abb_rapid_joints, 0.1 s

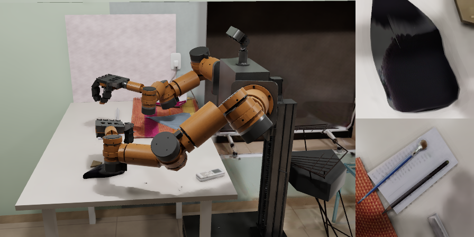R joints 165 -95 18 47 -26 -105 -89, 655 -256 199, 31 7 -95, -37 93 -5, 51, tips -96 -74 149, -104 -125 152, -80 -144 151, -38 -90 41, -19 -109 34. L joints -139 -63 -62 48 -127 -58 -84, 548 117 77, -11 -1 -99, 68 -73 -7, 132, tips -92 53 163, -166 194 133, -142 216 129, -37 90 42, -19 109 34. Camera 435 1773 820, -10 -93 -34, -99 11 0
T_ROB_R: MoveAbsJ [165.4,-94.7,18.0,47.1,-26.3,-105.3,-88.6], vmax, fine, tool0;
T_ROB_R: g_MoveTo 51.5;
T_ROB_R: Set_thumb [-96.2,-73.7,149.2];
T_ROB_R: Set_index [-103.7,-125.1,152.4];
T_ROB_R: Set_middle [-80.3,-144.2,151.0];
T_ROB_R: Set_ring [-37.6,-90.4,41.3];
T_ROB_R: Set_little [-19.3,-109.1,34.2];
T_ROB_L: MoveAbsJ [-139.2,-62.8,-62.0,47.8,-127.2,-58.4,-83.8], vmax, fine, tool0;
T_ROB_L: g_MoveTo 132.1;
T_ROB_L: Set_thumb [-92.3,53.5,163.2];
T_ROB_L: Set_index [-166.2,193.8,133.0];
T_ROB_L: Set_middle [-142.0,216.3,129.0];
T_ROB_L: Set_ring [-36.9,90.5,42.3];
T_ROB_L: Set_little [-18.7,109.2,33.8];

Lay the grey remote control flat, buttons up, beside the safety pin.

T_ROB_R: g_MoveTo 50.1;
T_ROB_R: Set_index [-103.8,-125.2,152.4];
T_ROB_R: Set_middle [-80.4,-144.3,151.0];
T_ROB_R: Set_ring [-37.6,-90.6,41.7];
T_ROB_R: Set_little [-19.3,-109.3,34.4];
T_ROB_L: MoveAbsJ [-138.7,-62.7,-62.2,49.3,-127.0,-58.4,-84.9], vmax, fine, tool0;
T_ROB_L: g_MoveTo 131.4;
T_ROB_L: Set_thumb [-92.1,53.5,163.2];
T_ROB_L: Set_index [-166.8,194.4,132.6];
T_ROB_L: Set_ring [-37.2,90.8,42.3];
T_ROB_L: Set_little [-18.7,109.4,34.0];
